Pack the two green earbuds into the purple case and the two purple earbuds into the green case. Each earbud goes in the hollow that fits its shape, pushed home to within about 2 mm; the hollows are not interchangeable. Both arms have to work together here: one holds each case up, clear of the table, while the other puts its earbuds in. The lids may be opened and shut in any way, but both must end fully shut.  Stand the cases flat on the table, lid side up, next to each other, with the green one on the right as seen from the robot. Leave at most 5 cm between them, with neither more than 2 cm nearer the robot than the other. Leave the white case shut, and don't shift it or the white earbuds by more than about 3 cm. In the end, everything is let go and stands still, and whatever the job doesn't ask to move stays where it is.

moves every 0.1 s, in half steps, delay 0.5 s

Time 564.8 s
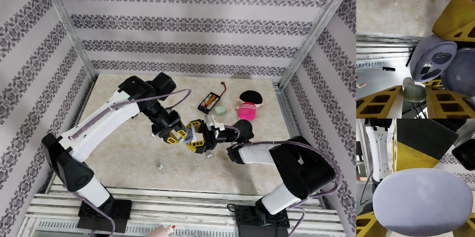C555 R506649333401489487487499599058 L503644328558578477579453538020

R502496502 L484506493496500508500
R502496502 L488514493494498510500
R502496502 L488518495494498510500
R502496502 L490522496494498510500
R502496500 L490528496495498512500
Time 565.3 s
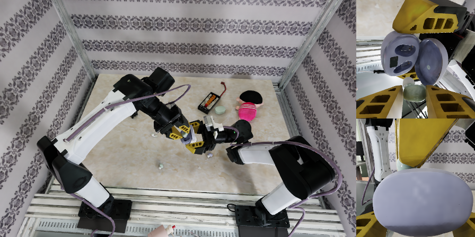C555 R505649332402490486486499599058 L506638330565574482575442533020

R500496500 L488530497493496512500
R500496500 L486530497493496514500
L482532497491496514500
L480532495491496516500
L478534495491496516500
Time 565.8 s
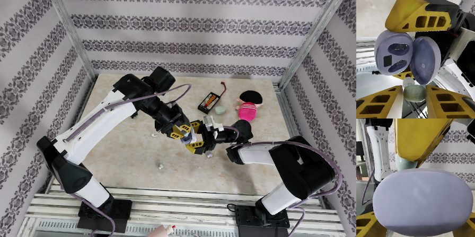C555 R505649332402490486486499599058 L507637330566573483574441532020

L478534495491496516500
L478532495491496514500
L480526497493496514500
L484516499494498510500
L490508498496498506500
L494504500
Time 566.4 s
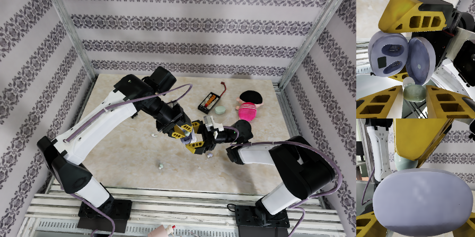C555 R505649332402489486486499599058 L508637330566573483574440531020

L496498502
hold
hold
L500496502
hold
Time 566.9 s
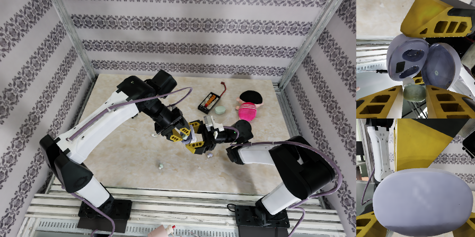C555 R505649332402489486486499599058 L506641329562576480577446534020

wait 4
L504502500500496500500
L506508500496494500500
L508510500496492500500
L508512500498494500500
L510512500
L506510500
L502508500
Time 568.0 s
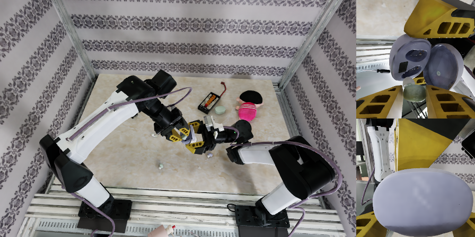C555 R505649332402489486486499599058 L506641329562576480577447536020

L500504498
L498504496
L498504496
L498504496
L498500496
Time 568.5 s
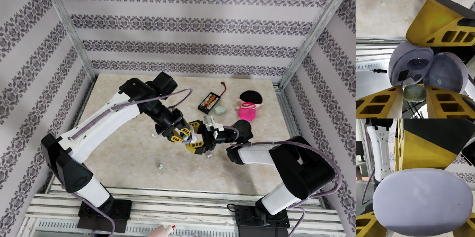C555 R505649332402490486486499599058 L507643330563575480576448539020

L498500496
L498500496
hold
hold
hold
hold
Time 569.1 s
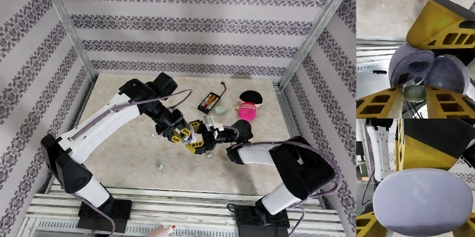C555 R505649332402489486486499599058 L507644330563575480575448539020

hold
L498500496498500500514
L496500498498500500507
L496502498
hold
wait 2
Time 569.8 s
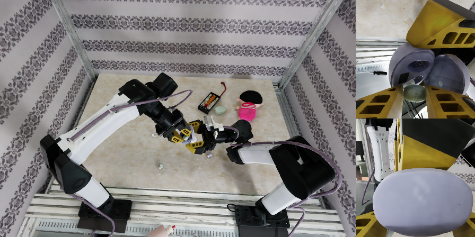C555 R505649332402489486486499599058 L507644330563576481575447539022

L502502502
hold
hold
hold
hold
L504502500
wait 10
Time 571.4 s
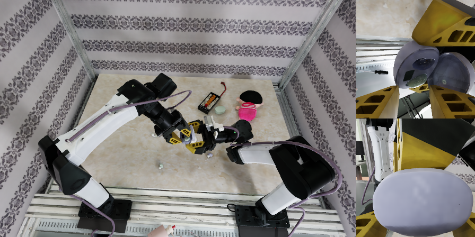C555 R505649332402489485486498599058 L506644329562576481576448539028

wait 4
L504494502502500500495
L506488500502500500495
L512488501502500500495
L516488501502500500495
L516492501504500498495
L516496501504500498495
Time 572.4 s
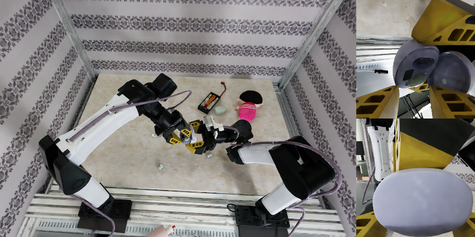C555 R505649332402489486486499599058 L506644329562576480576448540026

L514498501506500498495
L512500501504500498495
R500498496 L504490502504500498495
R500498496 L500482500504500500495
R500500494 L488468499
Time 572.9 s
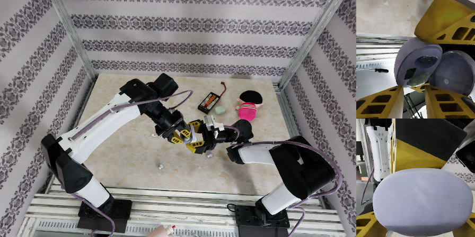C555 R506649333401490486486499599058 L507644329561576479576450540018

R500500494 L478454499
R500500494 L476450497506500498500
R500502496 L474452495508500496500
R502504498 L478464493506500498500
R502504498 L482470493
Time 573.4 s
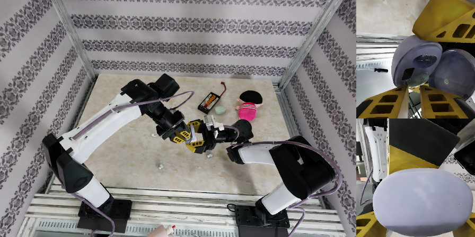C555 R506649333401489487487499599058 L507644328561576478577450540007

R502504498 L486470493506502496500
R502504498 L488468495508502496500
R502504498 L488468497508500494500
R502504498 L490468496508500494500
L490472494508500496500
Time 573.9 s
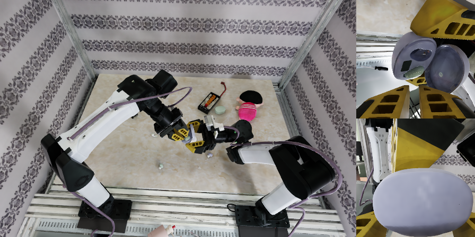C555 R505648333402489487487498599058 L506641329561577479577450541007

R502504498 L492476492506502496500
R502504498 L494480492506500496500
R500504498 L496488494
L498494498
hold
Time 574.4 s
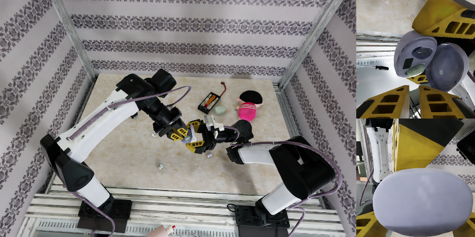C555 R505648332402489487487498599058 L505640329561577479577450540007

L502506502
L502506502
L502506502
L502506502
L502506502
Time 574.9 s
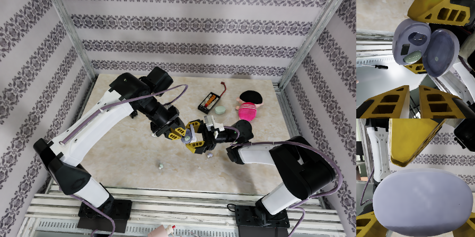C555 R505648332402489486486497599058 L504637327562576481576447538007

L502506502
L502506502
L502506502
L502506502
L502506502
L502506502
L502506502
L500506502
L500504504
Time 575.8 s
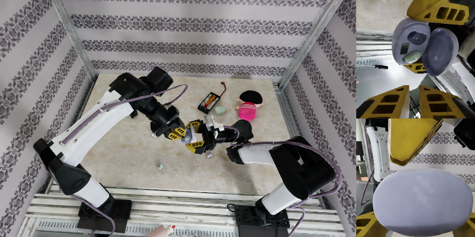C555 R505649332402489486486498599058 L504637327562576481576448539007

L502502504
L502502504
L502502504
R502496500 L490504502504504502528
R504492498 L480508499506508504528
R506482494 L448518494518520509515
R508476490 L417530490527530515500
R511464483 L416564492539548522500
R515460479 L427588489549564524500
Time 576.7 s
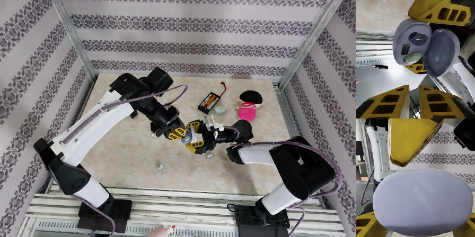C555 R505649332402489486486498599058 L504637327562576481576448539014

R519454473 L448616494555578527500
R519452471 L460632506557586529500
R519454471492500496500 L473634513559594525500
R519458473490500496500 L477634519559598525500
R517466477490500494500 L475636521553600526500
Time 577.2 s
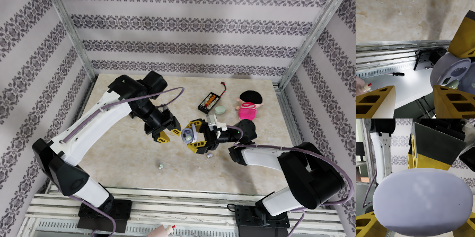C555 R507643330402488486486496599058 L496645329554582481584450523034

R517470481488500495500 L473638523549600528500
R515474485488500495500 L473624523543594526500
R514472489490502496500 L473610521537588526500
R510476494490502496500 L479584521531576521500
R508476498492502496500 L481570519527566519500
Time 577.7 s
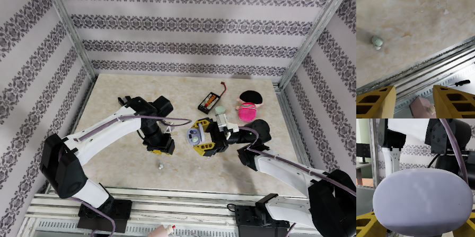C555 R511630321402487485486492599058 L488676326525596484588471462034

R506478502494502498500 L485546517521550515500
R504478506 L489532513515538511500
R502480508 L492516510510526508500
R500480510 L492508504506518508500
R500478510 L492504500504514508500
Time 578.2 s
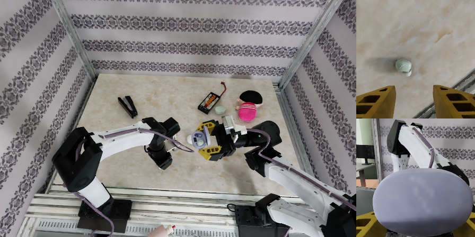C555 R514626316402488485485495599058 L484697327506600492564490424034

R500478510 L492502496502510508500
R502478508 L492502496500510506500
R500482508 L492502496500508506500
R500492506 L492502496500506506500
R500498504 L494502494500504506500
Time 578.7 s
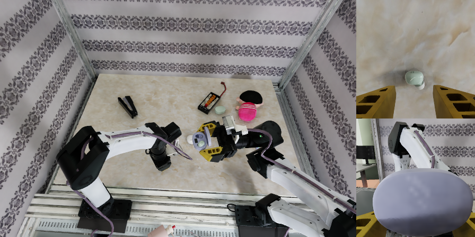C555 R514627316402489485486498599058 L483701329502600499551498414034

L494500494
L494500494
L494500496
L494500496
L496500496
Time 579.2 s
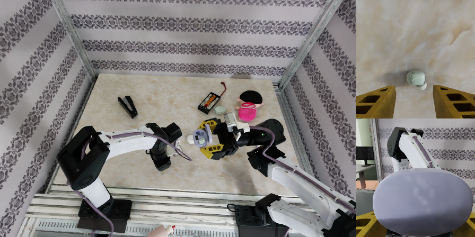C555 R514623317402488486486497599058 L483702329501600500548500412034

hold
hold
hold
hold
hold
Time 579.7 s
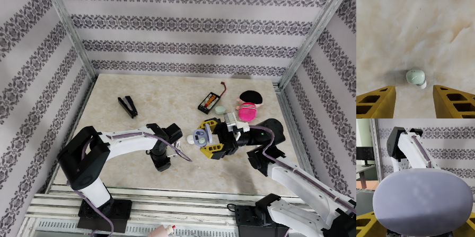C555 R514624317402489486486498599058 L482702329499600500547501412034

L500510500
L502518500
L502524502
L506522506
L512520509504500494500
L515518511506500492500
L515520511506500492500
L514516509504500494500
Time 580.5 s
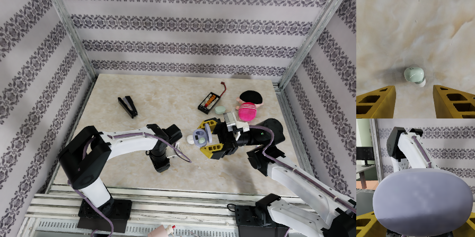C555 R514624317402489486486498599058 L481703327497600498547500412034

L515510511504500494500
L515504511504500494500
L515502511506500492500
L514500509506500492500
L512500509504500494500
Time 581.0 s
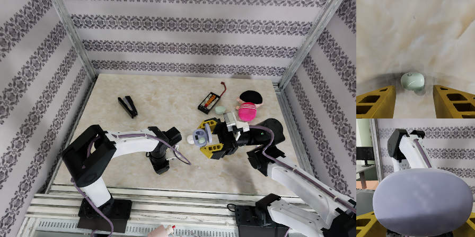C555 R514624317402489486486498599058 L481708327496600498547500412034

L510500508504500494500
L508498506
L504498504
hold
hold
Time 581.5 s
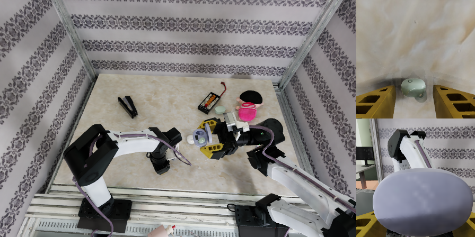C555 R514624317402489486486498599058 L481708328497600498547500412034

hold
hold
L500496500500500500495
L502494500500500500495
L502494500500500500495
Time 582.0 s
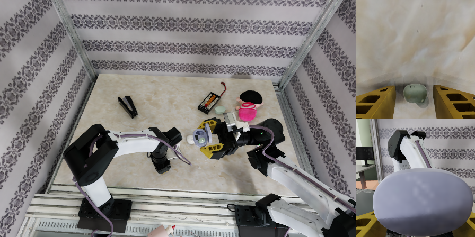C555 R514624317402489486486498599058 L482709328499600500547501412034

L502494500500500500495
L502494500500500500495
L502496500500500500495
L502494500500500500495
L502496500500500500495
L502496500500500500495
L502496500500500500495
